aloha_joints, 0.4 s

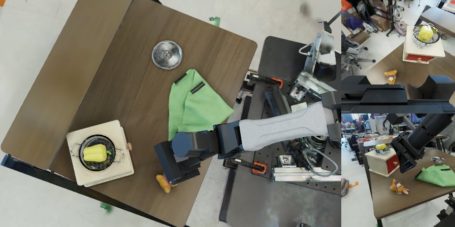R joints 23 112 73 -9 -10 -12, 432 208 107, 54 42 -73, 63 -77 1, 57. Camera 417 316 1199, 6 -22 -97, -96 -28 1
[0.404, 1.958, 1.283, -0.161, -0.182, -0.215, 0.77]

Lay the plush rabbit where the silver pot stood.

[0.427, 1.895, 1.178, -0.081, -0.212, -0.258, 0.77]
